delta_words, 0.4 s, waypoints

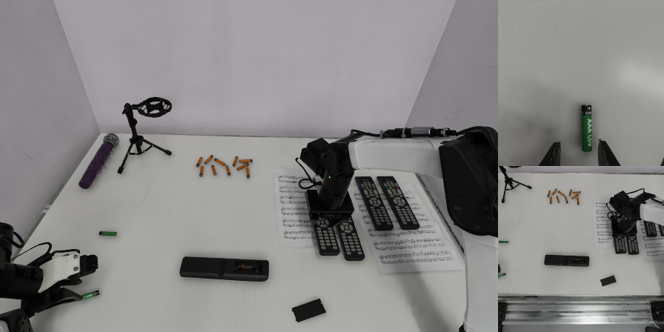R 198 624 508, -2 100 7, -100 -1 -3, 48. L -357 630 325, 42 85 32, 35 17 -92, 33. Camera 670, 1 65 76, 100 -2 0

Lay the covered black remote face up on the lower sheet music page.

R down 1 tipaway 0 close 12 L right 1 near 1 tipnear 1 close 1
